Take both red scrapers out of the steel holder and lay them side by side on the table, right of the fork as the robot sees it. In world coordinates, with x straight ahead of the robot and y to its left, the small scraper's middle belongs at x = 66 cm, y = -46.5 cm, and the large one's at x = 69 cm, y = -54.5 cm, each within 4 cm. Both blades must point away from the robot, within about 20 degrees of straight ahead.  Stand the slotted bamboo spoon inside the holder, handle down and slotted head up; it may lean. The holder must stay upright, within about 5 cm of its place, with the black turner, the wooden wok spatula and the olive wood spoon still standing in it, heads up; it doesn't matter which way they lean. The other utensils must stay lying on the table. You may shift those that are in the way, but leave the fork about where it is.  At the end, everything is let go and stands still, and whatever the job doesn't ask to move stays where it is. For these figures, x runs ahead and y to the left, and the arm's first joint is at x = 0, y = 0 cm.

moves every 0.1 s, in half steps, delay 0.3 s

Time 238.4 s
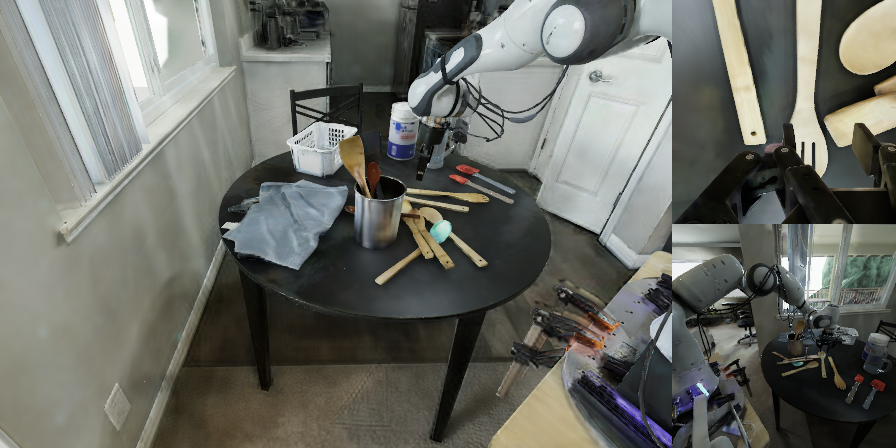C534 R575635508490599503466499406046e610515404

R488568529506498501500
R485556531508498501500
R485552531508498501500
R486546529508500501500
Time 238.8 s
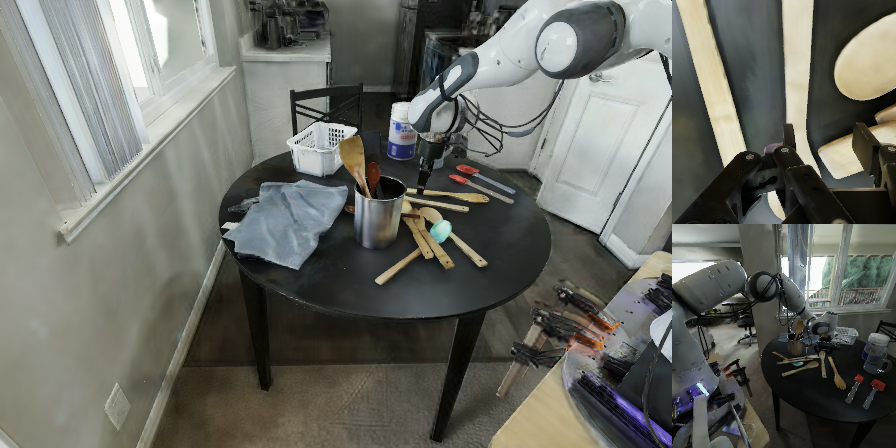C534 R576645505491600500465497406046e610520405

R486542529506500501500
R488540529506500501500
R488534527506500501500
R490534523506500501500
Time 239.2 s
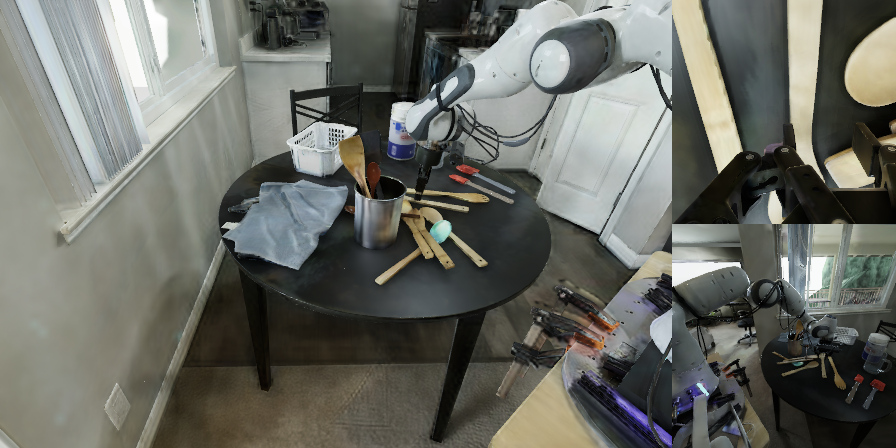C534 R576651506491600500466497406046e610526406

R492534519
R491534517
R493530517
R494524519
